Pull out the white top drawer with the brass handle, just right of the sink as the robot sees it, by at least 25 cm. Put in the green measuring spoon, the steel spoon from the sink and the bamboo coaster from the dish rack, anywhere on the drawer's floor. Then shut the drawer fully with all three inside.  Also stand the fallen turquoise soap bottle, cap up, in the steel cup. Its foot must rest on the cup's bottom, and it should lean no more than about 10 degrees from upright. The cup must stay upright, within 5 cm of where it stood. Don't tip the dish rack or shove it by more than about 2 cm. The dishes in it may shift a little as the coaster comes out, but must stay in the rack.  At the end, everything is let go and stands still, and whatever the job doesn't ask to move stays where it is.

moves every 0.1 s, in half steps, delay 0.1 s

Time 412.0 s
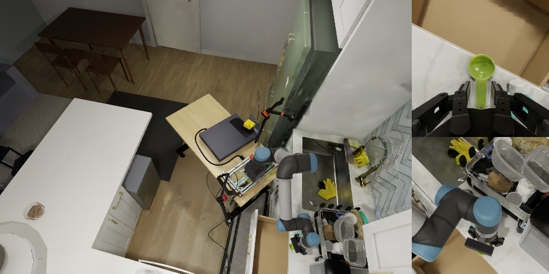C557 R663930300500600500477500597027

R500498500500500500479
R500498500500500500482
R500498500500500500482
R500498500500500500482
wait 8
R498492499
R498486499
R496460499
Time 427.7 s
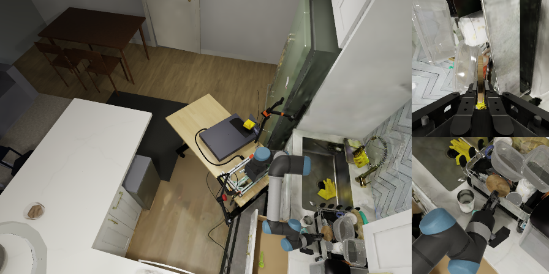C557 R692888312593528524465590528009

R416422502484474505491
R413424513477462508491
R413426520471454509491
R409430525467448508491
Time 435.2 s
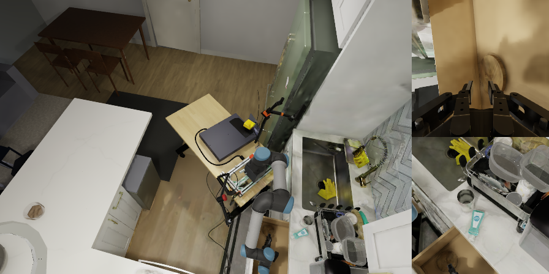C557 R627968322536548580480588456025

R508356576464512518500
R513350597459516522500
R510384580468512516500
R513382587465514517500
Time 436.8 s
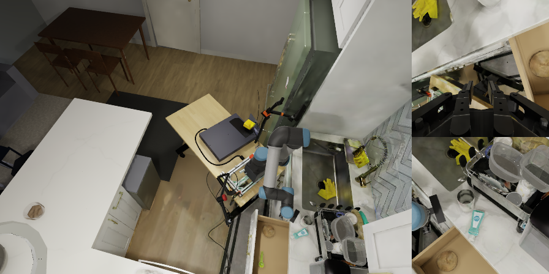C557 R649914363527591532448542425025

R595408603465512517500
R604400612461514519500
R580422590469510515500
R582420591469512515500
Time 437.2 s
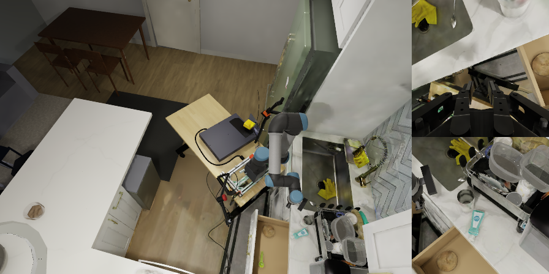C557 R660903374521596518442527423025

R582416594469512515500
R592406604465512517500
R599398611461514519500
R577420587469510515500
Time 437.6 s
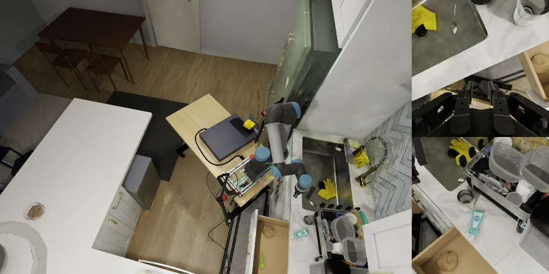C557 R671892385515599504437513423025

R580418590468512513500
R584414592468512513500
R583414589468512513500
R581414585468512513500
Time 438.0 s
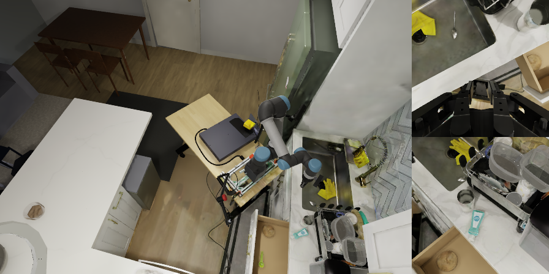C557 R681882397508599490433498426025

R561434563476508509500
R539456541484506505500
R523474522490502503500
R510486510
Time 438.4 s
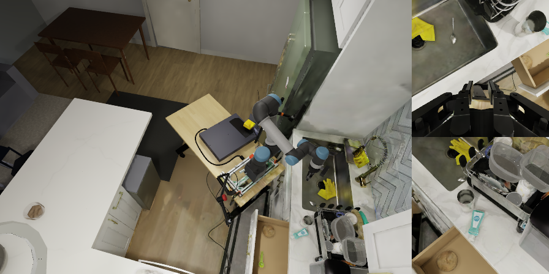C557 R689874405503598480431488429025

R505494504
R502496501
hold
hold
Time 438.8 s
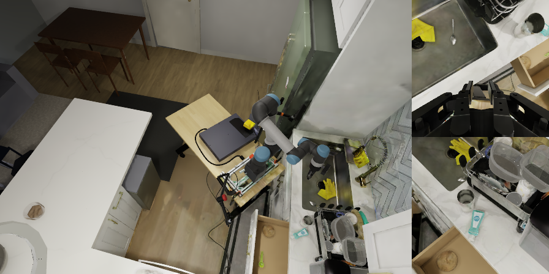C557 R690872406503598478431486429025

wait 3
R504504495
R517510488
R536518472
R561532455
R587548440
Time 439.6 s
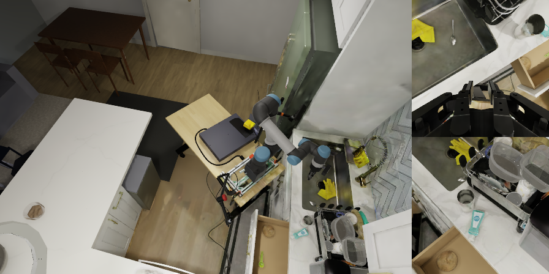C557 R691873405503598478431486429025

R611570428
R634594417
R652620413
R665650416
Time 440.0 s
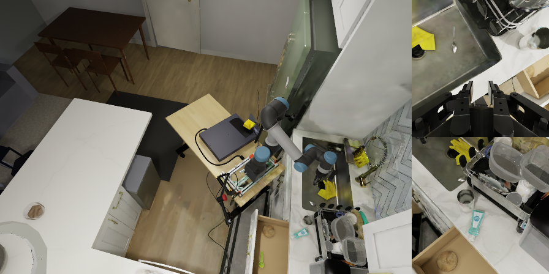C557 R704881397503598478431486429025

R673680422
R635648443
R635668453
R633690465
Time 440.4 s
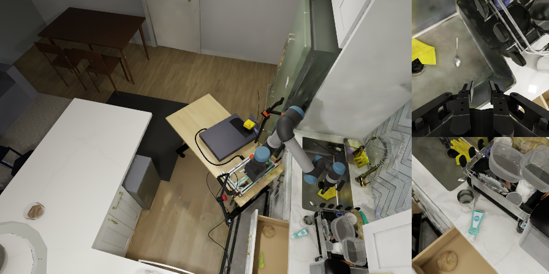C557 R724901386503598478431486429025

R639724474
R609684484
R604702495
R592712506
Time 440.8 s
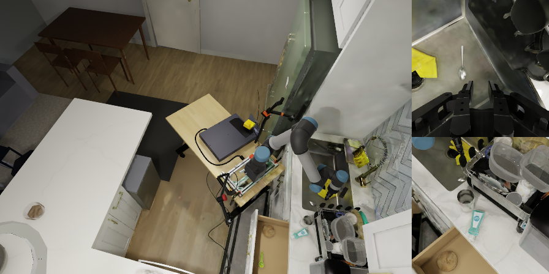C557 R738922383503598478431486429025

R587732517
R580740527
R565732533
R550708537
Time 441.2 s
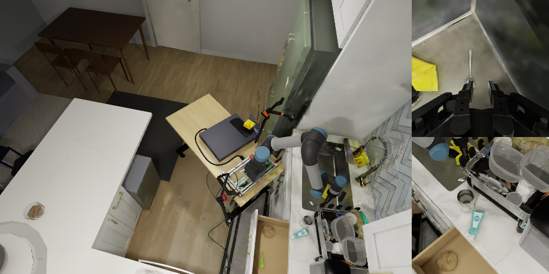C557 R749948384503598478431486429025

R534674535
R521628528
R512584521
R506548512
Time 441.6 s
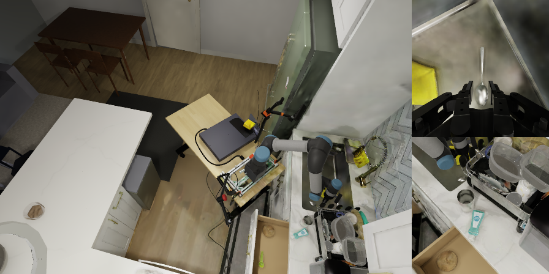C557 R754970388503598478431486429025

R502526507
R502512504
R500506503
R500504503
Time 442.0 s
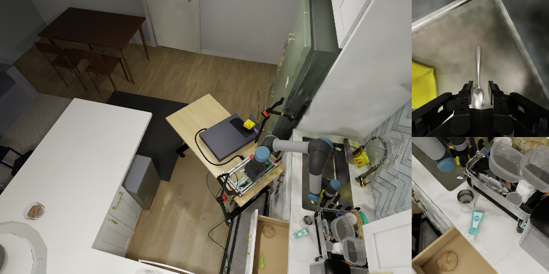C557 R754974389503598478431486429025

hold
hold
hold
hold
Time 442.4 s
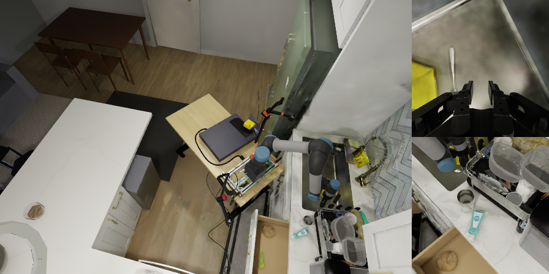C557 R754975390503598478431486429025

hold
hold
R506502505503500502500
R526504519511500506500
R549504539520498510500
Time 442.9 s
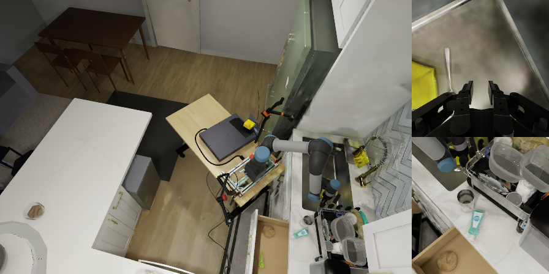C557 R755975390503598478431486429025

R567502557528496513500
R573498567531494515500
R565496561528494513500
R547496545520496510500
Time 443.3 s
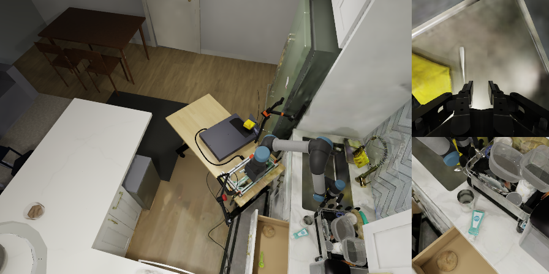C557 R761975395498599488432490427025

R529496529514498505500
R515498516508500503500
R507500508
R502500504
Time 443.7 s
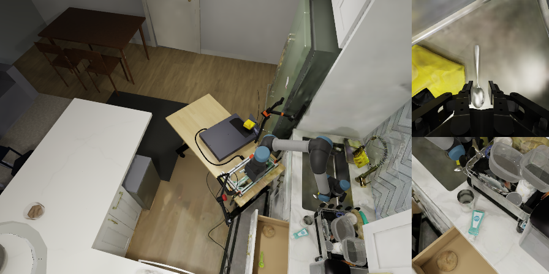C557 R766975399495600494434493426025

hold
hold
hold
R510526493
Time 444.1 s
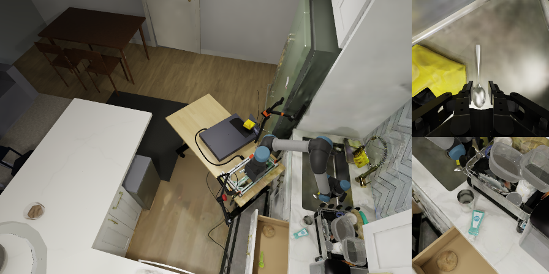C557 R766975400495600495433493426025

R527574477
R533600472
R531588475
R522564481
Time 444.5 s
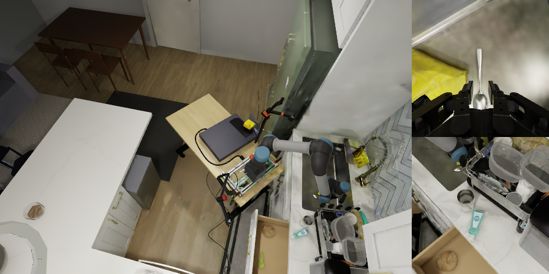C557 R768981398495600495433493426025

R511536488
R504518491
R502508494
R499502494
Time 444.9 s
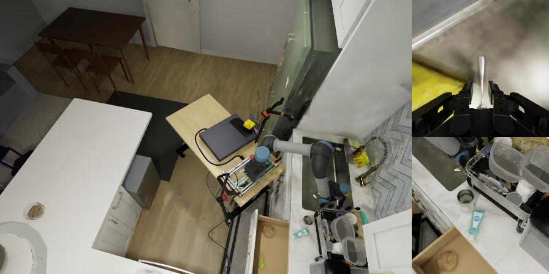C557 R770987397495600495433493426025

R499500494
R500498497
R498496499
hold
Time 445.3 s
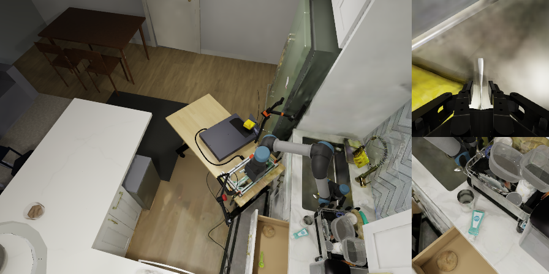C557 R770988396495600495433493426025

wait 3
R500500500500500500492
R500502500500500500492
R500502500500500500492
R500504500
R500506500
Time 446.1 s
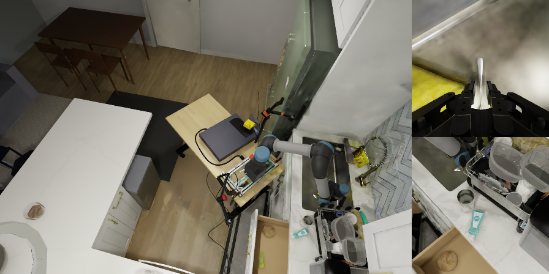C557 R770988396495600495433493426018

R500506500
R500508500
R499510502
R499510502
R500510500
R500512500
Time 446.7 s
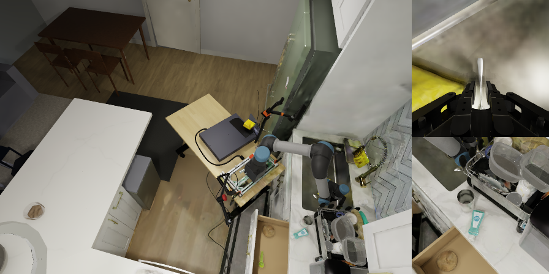C557 R770988396495600495433493426017

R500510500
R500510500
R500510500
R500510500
